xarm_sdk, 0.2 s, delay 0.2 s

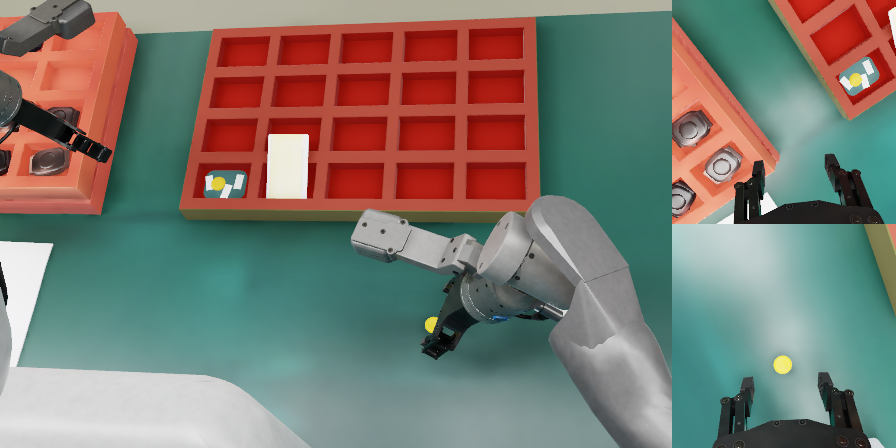R 290 -161 44, 12 34 -93, 94 -33 1, 60. L 458 267 142, 22 -13 -97, -49 -87 0, 59. Camera 19 -203 874, 41 19 -89, 9 -98 -16
right.set_servo_cartesian([290.4, -161.3, 43.7, 179.7, -20.9, 70.8])
right.set_gripper_position(710)
left.set_servo_cartesian([458.2, 266.7, 142.2, 179.8, -14.9, -29.2])
left.set_gripper_position(689)

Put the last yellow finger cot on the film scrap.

right.set_servo_cartesian([291.9, -149.9, 16.6, 179.9, -21.4, 70.8])
right.set_gripper_position(410)
left.set_servo_cartesian([458.4, 266.7, 142.4, 179.9, -14.9, -29.2])
left.set_gripper_position(702)
